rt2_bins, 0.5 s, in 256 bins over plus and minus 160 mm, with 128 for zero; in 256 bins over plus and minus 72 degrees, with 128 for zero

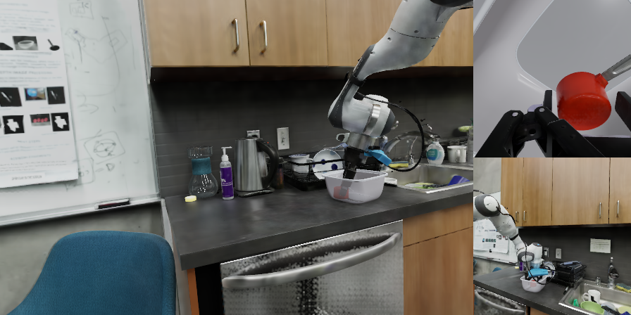R 609 -29 26, 24 23 -94, -70 71 -1, 69. Camera -109 665 282, 92 -37 -11, -38 -92 -8

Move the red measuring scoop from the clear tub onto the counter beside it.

0 128 128 128 128 128 128 57
